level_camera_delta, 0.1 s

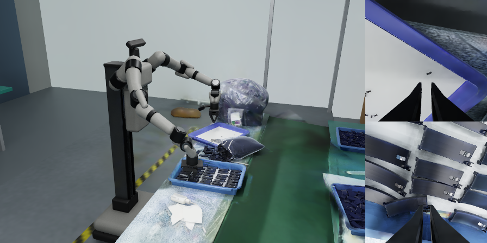R 43 802 1375, -2 100 2, 100 2 -3, 8. L 216 760 2093, 0 100 0, 17 0 99, 11. Camera 836, 0 34 94, 100 0 0

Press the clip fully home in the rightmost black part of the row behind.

R496503503500492502499 L501499498500500501501
